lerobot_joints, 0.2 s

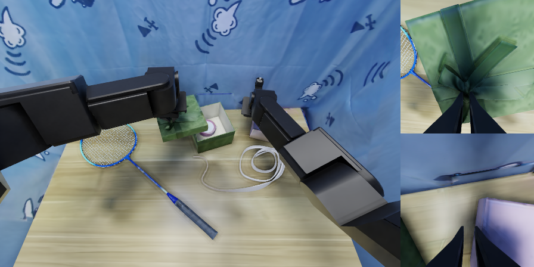R joints -33 8 31 -57 -25 -30 59, 672 -183 67, 40 -8 -91, -17 -99 1, 14. L joints 58 -24 -83 94 68 73 -76, 558 118 186, 9 4 -99, 7 -100 -3, 8. Torso joints 17. Base. Camera 218 23 636, 53 1 -85, 0 -100 -1
{"right_j1.pos": -32.6, "right_j2.pos": 8.2, "right_j3.pos": 31.0, "right_j4.pos": -57.5, "right_j5.pos": -25.3, "right_j6.pos": -30.4, "right_j7.pos": 58.7, "right_grip.pos": 14, "left_j1.pos": 57.7, "left_j2.pos": -24.2, "left_j3.pos": -82.6, "left_j4.pos": 93.7, "left_j5.pos": 68.0, "left_j6.pos": 72.7, "left_j7.pos": -75.7, "left_grip.pos": 8, "t1.pos": 16.8, "forward.pos": 0.0, "left.pos": 0.0, "turn_left.pos": 0.0}

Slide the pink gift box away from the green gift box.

{"right_j1.pos": -31.4, "right_j2.pos": 10.7, "right_j3.pos": 30.2, "right_j4.pos": -59.5, "right_j5.pos": -25.9, "right_j6.pos": -29.4, "right_j7.pos": 59.3, "right_grip.pos": 15, "left_j1.pos": 61.5, "left_j2.pos": -16.9, "left_j3.pos": -86.0, "left_j4.pos": 87.1, "left_j5.pos": 73.6, "left_j6.pos": 73.8, "left_j7.pos": -74.2, "left_grip.pos": 4, "t1.pos": 16.8, "forward.pos": 0.0, "left.pos": 0.0, "turn_left.pos": 0.0}
